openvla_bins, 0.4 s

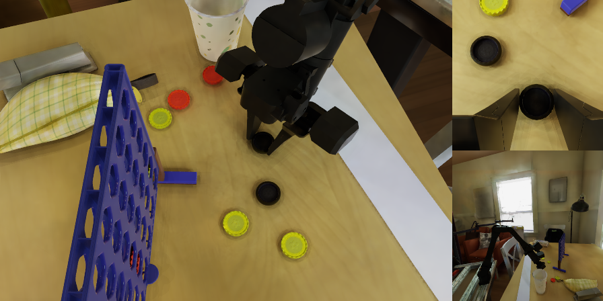R 50 -14 583, -33 73 60, -75 -59 31, 29. Camera 532, 0 -46 -89

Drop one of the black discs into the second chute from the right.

129 125 122 118 101 133 75
